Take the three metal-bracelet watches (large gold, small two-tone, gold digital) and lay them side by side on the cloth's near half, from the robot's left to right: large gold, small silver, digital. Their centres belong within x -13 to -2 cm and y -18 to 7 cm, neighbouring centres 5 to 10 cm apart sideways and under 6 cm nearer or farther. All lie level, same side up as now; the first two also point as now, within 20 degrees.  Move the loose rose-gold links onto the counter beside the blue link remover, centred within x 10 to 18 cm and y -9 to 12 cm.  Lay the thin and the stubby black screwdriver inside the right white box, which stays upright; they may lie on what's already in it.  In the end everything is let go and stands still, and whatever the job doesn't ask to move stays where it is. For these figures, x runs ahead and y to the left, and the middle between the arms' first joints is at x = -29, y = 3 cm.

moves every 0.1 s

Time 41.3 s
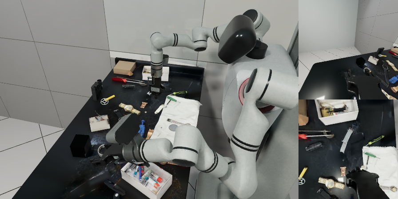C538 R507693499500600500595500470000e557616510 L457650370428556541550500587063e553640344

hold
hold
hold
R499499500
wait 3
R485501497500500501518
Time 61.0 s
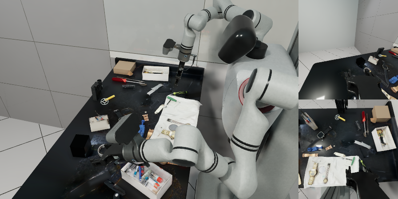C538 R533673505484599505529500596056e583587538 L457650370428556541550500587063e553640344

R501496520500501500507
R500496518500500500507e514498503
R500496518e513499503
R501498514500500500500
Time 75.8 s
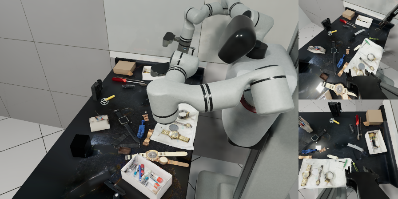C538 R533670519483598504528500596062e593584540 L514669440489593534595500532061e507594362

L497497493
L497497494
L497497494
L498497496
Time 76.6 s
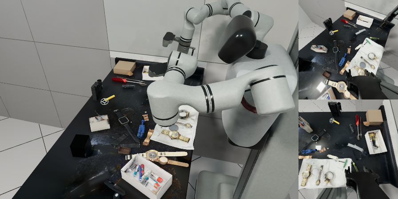C538 R533670519483598504528500596062e593584540 L512668438489593534595500532061e507593358

hold
hold
hold
hold
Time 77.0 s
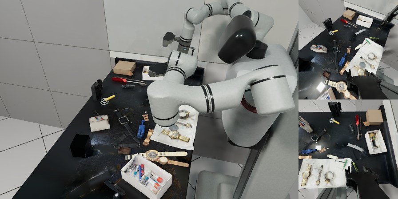C538 R533670519483598504528500596062e593584540 L512668438489593534595500532061e507593358

hold
hold
hold
hold
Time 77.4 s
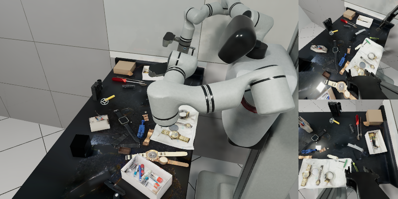C538 R533670519483598504528500596062e593584540 L512668438489593534595500532061e507593358

hold
hold
hold
hold
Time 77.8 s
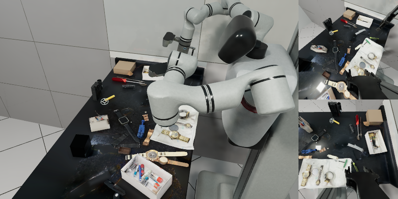C538 R533670519483598504528500596062e593584540 L512668438489593534595500532061e507593358

done
